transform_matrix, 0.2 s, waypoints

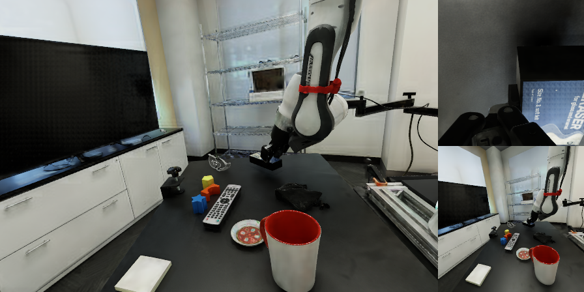R 361 -362 44, 32 -34 -89, 72 69 0, 51. Camera 400 398 357, 19 -94 -29, -98 -16 -12
matrix: -0.614 0.723 0.318 0.361 0.640 0.691 -0.336 -0.362 -0.463 -0.002 -0.887 0.044; gripper: 0.051

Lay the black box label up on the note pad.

matrix: -0.742 0.556 0.374 0.393 0.494 0.831 -0.253 -0.274 -0.452 -0.003 -0.892 0.078; gripper: 0.012
